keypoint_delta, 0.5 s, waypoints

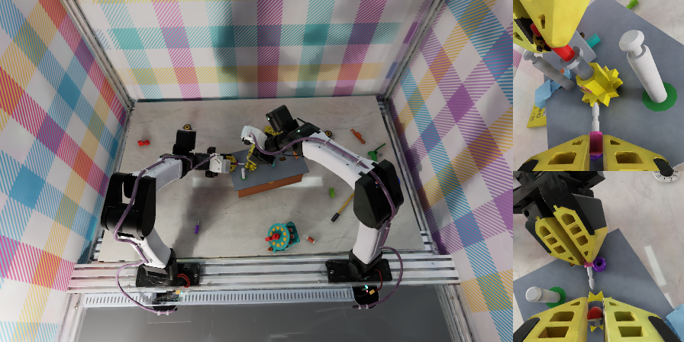R -24 784 505, -69 71 15, 21 0 98, 9. L -87 834 505, 89 42 19, -6 52 -85, 8. Camera 959, -1 87 49, 100 1 0

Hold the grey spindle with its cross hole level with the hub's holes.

R500500500502500509498500491 L500497510503494495503503482
